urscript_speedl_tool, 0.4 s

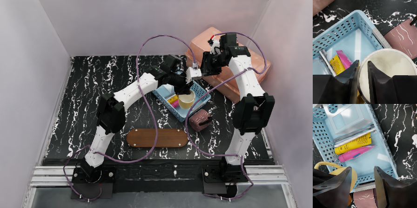R 229 738 616, -41 79 46, 91 35 21, 35. L 160 777 536, 83 55 3, 3 2 -100, 13. Camera 943, 0 86 51, 100 0 0

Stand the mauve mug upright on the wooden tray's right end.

speedl(in_tool([-0.059, -0.002, -0.040, 0.09, -0.11, 0.28]), a=5) # right
rq_move(149) # right
speedl(in_tool([0.019, 0.050, -0.124, 0.01, 0.09, 0.04]), a=5) # left
rq_move(255) # left
